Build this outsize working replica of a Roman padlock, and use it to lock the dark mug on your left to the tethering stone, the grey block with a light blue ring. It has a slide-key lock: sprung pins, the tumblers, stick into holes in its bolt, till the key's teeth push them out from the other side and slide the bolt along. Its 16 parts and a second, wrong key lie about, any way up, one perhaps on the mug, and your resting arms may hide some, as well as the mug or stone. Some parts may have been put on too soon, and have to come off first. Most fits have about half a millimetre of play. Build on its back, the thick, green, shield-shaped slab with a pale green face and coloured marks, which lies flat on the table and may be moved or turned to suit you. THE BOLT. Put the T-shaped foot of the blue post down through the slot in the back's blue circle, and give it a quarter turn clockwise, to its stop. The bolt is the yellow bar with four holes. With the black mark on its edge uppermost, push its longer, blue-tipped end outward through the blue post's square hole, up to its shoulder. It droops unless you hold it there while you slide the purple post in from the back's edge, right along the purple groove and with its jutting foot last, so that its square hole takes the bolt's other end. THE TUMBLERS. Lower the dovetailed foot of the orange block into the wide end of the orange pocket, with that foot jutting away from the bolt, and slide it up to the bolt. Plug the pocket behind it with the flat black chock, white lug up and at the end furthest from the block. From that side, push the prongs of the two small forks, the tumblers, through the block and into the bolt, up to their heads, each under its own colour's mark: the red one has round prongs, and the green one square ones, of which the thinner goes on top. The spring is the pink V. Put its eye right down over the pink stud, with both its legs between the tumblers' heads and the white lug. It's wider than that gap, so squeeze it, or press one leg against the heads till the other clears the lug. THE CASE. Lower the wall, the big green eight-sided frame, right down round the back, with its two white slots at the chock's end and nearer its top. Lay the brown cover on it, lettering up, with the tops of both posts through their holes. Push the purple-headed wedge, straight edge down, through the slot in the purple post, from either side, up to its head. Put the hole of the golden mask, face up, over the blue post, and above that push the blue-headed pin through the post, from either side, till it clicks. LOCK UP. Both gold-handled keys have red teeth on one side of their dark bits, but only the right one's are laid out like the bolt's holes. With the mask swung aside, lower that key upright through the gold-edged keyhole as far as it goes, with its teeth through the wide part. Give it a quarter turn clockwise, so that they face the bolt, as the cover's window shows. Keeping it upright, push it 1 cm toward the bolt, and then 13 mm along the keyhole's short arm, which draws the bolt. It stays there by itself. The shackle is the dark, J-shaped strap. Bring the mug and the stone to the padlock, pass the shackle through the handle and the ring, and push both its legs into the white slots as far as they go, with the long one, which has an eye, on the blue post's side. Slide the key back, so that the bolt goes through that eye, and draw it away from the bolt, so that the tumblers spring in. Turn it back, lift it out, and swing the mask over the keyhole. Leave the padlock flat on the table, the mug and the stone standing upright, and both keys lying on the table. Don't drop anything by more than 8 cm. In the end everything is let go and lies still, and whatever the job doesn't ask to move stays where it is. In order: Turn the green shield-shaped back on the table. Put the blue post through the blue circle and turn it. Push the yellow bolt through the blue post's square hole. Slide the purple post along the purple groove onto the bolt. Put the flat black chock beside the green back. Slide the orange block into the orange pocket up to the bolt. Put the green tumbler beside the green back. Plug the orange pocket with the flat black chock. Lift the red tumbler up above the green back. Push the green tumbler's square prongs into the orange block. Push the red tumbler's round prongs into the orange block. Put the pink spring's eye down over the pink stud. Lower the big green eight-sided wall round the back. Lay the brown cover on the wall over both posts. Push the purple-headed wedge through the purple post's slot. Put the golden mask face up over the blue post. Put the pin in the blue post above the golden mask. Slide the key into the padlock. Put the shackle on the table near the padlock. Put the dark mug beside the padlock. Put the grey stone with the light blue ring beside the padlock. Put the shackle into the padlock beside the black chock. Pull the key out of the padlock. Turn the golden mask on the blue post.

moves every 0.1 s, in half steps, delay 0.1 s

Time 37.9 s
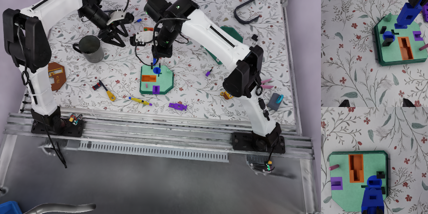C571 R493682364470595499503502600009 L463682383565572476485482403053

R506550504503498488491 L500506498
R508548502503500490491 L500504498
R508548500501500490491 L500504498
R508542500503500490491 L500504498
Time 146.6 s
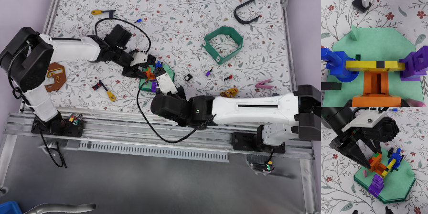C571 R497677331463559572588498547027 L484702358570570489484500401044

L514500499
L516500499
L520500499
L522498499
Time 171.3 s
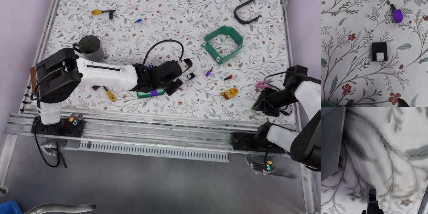C571 R595710322475597505479500402010 L517702351553574540558502419043

L531472510503494486500
L531472510505494486500
L531472508505496486500
L529472508503496488500
L524476507503496488500
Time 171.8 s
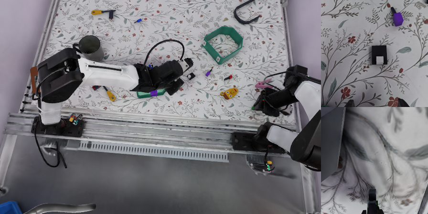C571 R595710322475597505479500402010 L519701351555573542559502419043

L516484505502496492500
L506494502
hold
hold
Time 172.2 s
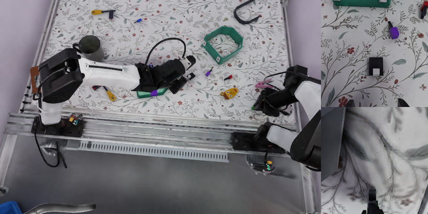C571 R595710322475597505479500402010 L521698352557570543561500421043

hold
L504512508
L511520515
L519530521
L519534521
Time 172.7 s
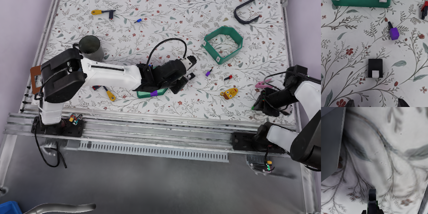C571 R595710322475597505479500402010 L523701353556570543561500421043

L521528519
L519522521
L519516523
L515514523
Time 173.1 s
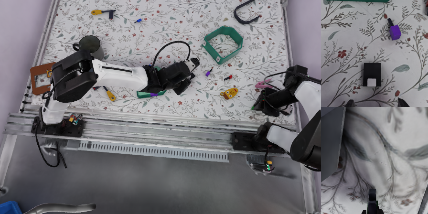C571 R595710322475597505479500402010 L527705354556571543561500421043

L511514521
L505510518
L505508516
L507508516
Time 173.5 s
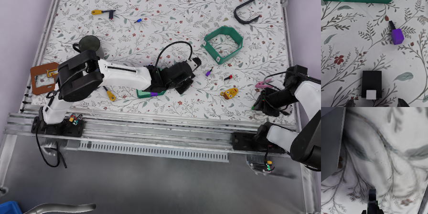C571 R595710322475597505479500402010 L528708356556570544562500421043

L509510517
L507512518
L503510514
L499506512
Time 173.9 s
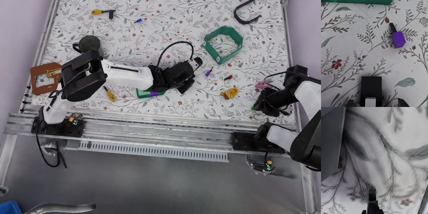C571 R595710322475597505479500402010 L530709357556570544562500421043

L499500510
L498498508
L498498508
L498498508
L498500508
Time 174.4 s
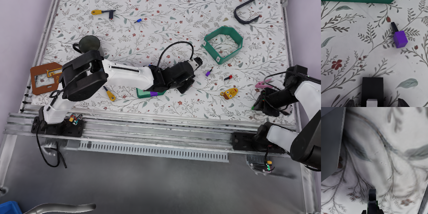C571 R595710322475597505479500402010 L530710358556570544561500421043

L500498504
hold
L502498496
hold
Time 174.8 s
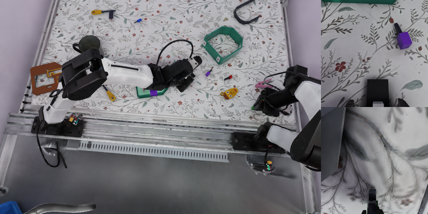C571 R595710322475597505479500402010 L529709358556570543561500420043

hold
hold
L500500498500500502460
L500500498500500502460
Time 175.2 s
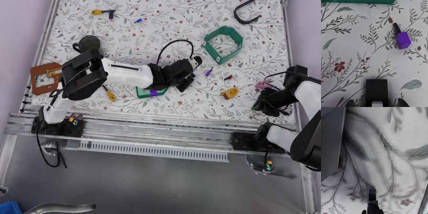C571 R595710322475597505479500402010 L529709358556570543560500420028

L500498498500500502472
L500500498500500502491
L500500498500500502491
L498502500500500502491
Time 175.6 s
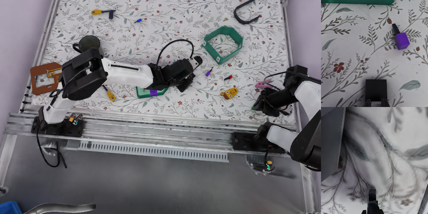C571 R595710322475597505479500402010 L530709358557570543560500420010

hold
hold
hold
hold
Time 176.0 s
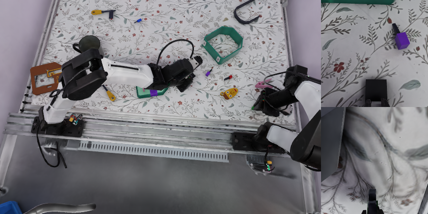C571 R595710322475597505479500402010 L530709358556571542560500420010

hold
R500486502 L500488500
R500472504 L500474500
R500444504 L496450502
R498424502 L492426504
R479412521496488500490 L463402510500508500491
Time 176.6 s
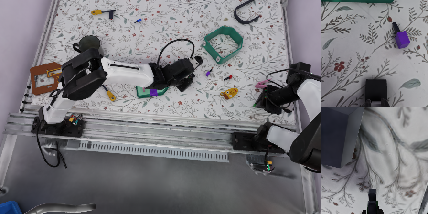C571 R597704325476597509479504402010 L529709358554573542560501420010

R460412540492478500490 L435376514500516500491
R443436551488472503490 L415372517500520498491
R439464552486474503490 L401396514498522498491
R441484548486480501490 L400436502496524504491
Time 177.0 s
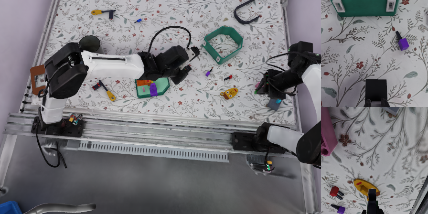C571 R590691335475597506495505400010 L520691362558571540556502417010

R460492528490488501490 L429480488494522506491
R456496533494490500490 L429492478494524508491
R450500535494488500490 L424486474494526504491
R433502548494482500490 L406474474494526502491
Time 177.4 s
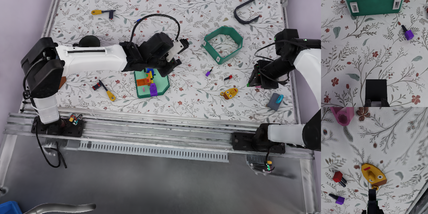C571 R583690341475597501504502400010 L510689362558575533548502412010

R446504539496486500490 L429464484498520498491
R444506537500490500490 L433464480500522494491
R440508536500490500490 L430478470498524496491
R423510545500484500490 L409492459496528498491
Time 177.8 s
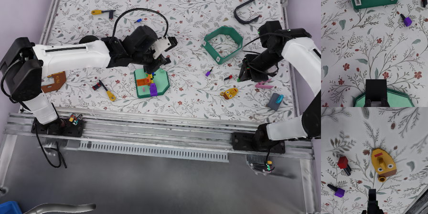C571 R574690346475597497514500401010 L499684361561574528540502408010

R438510538500488500490 L430488472496522496491
R438514532502490500490 L438488470498522494491
R434514528502492500490 L442498461498524492491
R416516531502486502490 L427514452498526494491
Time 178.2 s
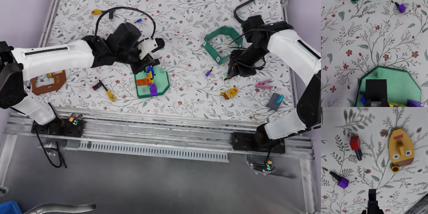C571 R564691351476597494523500403010 L488683359563574523533502406010

R433516526502490500490 L444508463498520494491
R435520520500492500490 L458508468499520490491
R433520516500492502490 L468520468499520490491
R413524517500486502490 L456544463497520490491
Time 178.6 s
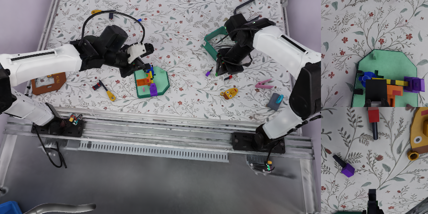C571 R554693353476597492530500405010 L480685355565574519526502403010

R431522512502490502490 L468530470500514492491
R430524508500490502490 L478524475501514488491
R430524506502492502490 L487520479503514486491
R422526507500490502490 L485530477503512486491
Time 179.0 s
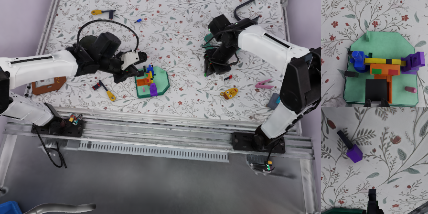C571 R543696354477597491538500407010 L475692352566574515521501402010

R418534499500488502490 L485536481501510488491
R428534496500492502490 L495530484501508488491
R444528499500496502490 L501518490501508488491
R454528501500498502490 L508520492499506488491
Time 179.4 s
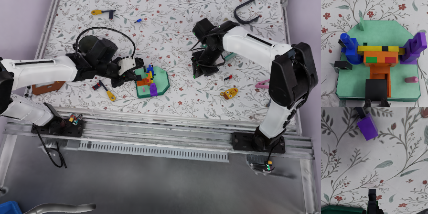C571 R532701353478597489545500411010 L473697351567573515519502402010

R462526502500498502490 L509524489498506492491
R470526502 L507526488496506494491
R478526501 L509526485496506494491
R482526503 L509522485496506494491
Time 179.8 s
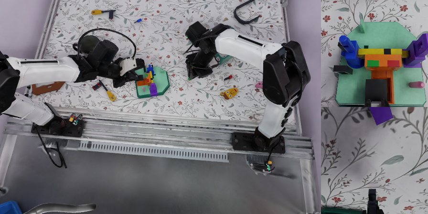C571 R529704353478597488546500411010 L474699352568572515519503402010

R488526503 L509524483496504494491
R490530499 L505520484494504496491
R494534494 L503516482494504496491
R496536492 L501512482494504496491
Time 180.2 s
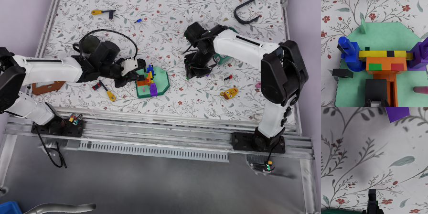C571 R527705355476597490546502411010 L475701352568571515519503402010

R499534488 L501510482494504496491
R501530486 L501510482494504496491
R501526484 L501510480494504496491
R501524484 L499510480494504496491
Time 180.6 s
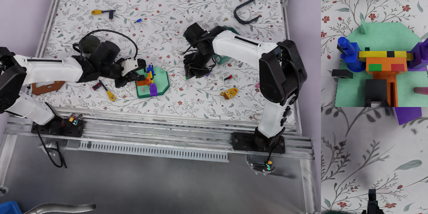C571 R527707355476597491546503411010 L475702352569571514518503402010

R501524484 L499508484494502498491
R501520486 L500502492
R500512492
R500504496
